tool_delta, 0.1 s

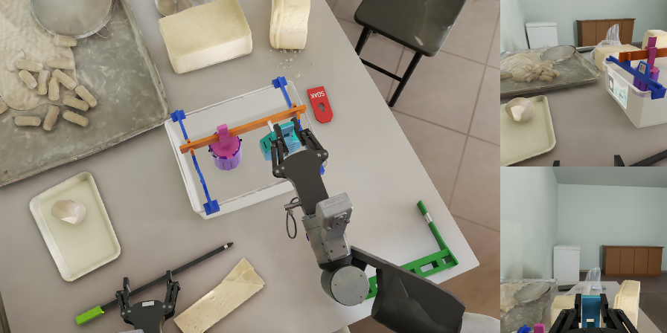R 58 723 314, -35 -24 91, 93 0 36, 22. L -185 918 98, -14 31 94, 99 0 14, 70. Camera 968, 0 94 33, 100 0 0

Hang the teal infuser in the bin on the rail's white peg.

R471499495498499500478 L500500500500500500501
